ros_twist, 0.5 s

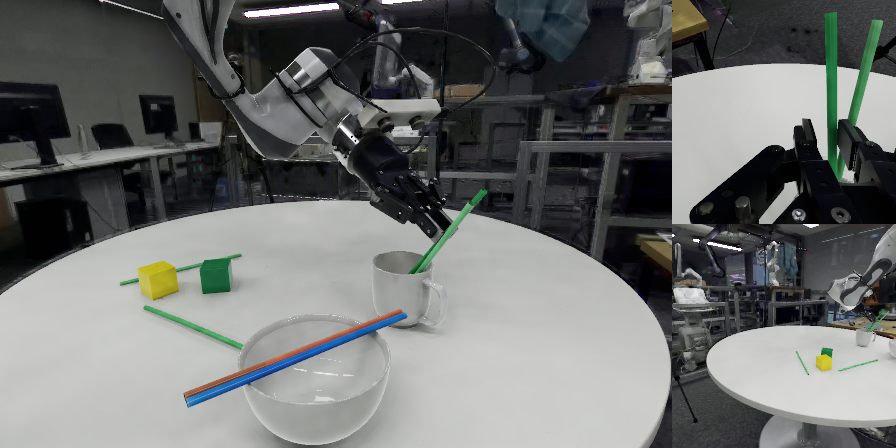R 591 -353 157, -36 -75 -55, -90 43 0, 24. Camera 76 -451 317, 86 43 -28, 44 -90 -2

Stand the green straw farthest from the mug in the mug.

twist: {linear: {x: -0.001, y: 0.001, z: 0.001}, angular: {x: 0.00, y: 0.00, z: 0.00}}
gripper: {position: 0.024}
